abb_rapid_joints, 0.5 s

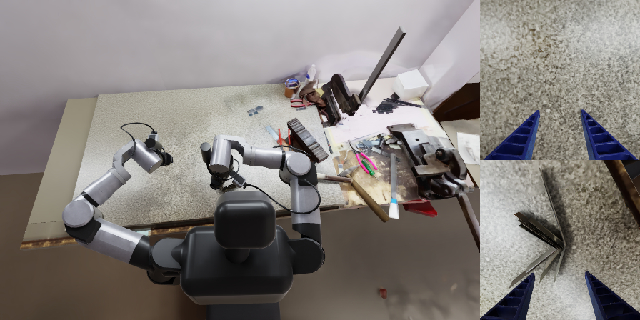R joints -107 -28 66 -86 -96 93 116, 339 63 93, 0 0 -100, -85 53 0, 59. L joints -85 94 -70 -109 87 70 42, 445 332 103, 42 4 -91, 9 -100 0, 50. Camera -91 -14 1120, 47 -1 -88, -3 -100 -1
T_ROB_R: MoveAbsJ [-106.6,-28.3,65.9,-86.4,-96.0,92.6,116.4], vmax, fine, tool0;
T_ROB_R: g_MoveTo 59.3;
T_ROB_L: MoveAbsJ [-85.2,93.5,-69.8,-109.3,87.0,69.8,42.1], vmax, fine, tool0;
T_ROB_L: g_MoveTo 49.5;

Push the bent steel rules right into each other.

Stop;
